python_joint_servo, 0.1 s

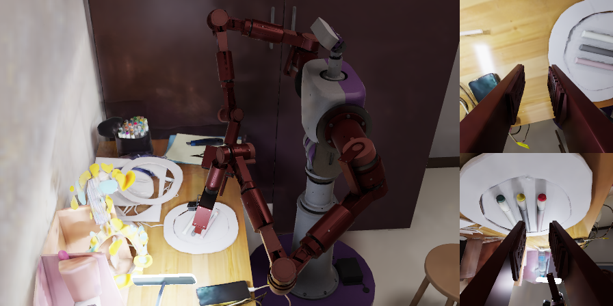R joints 14 85 116 110 -29 -27 143, 387 18 86, 31 62 -72, -89 46 1, 22. L joints 25 58 -33 -114 -64 107 -52, 466 280 160, 25 -8 -97, -29 -96 0, 21. Camera 501 1496 1272, -9 -82 -56, -99 11 0
right.servo_j([0.248, 1.487, 2.031, 1.913, -0.498, -0.468, 2.495])
right.gripper.move(0.022)
left.servo_j([0.429, 1.019, -0.581, -1.986, -1.121, 1.861, -0.901])
left.gripper.move(0.021)

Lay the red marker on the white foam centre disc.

right.servo_j([0.415, 1.386, 2.028, 2.025, -0.546, -0.392, 2.538])
right.gripper.move(0.021)
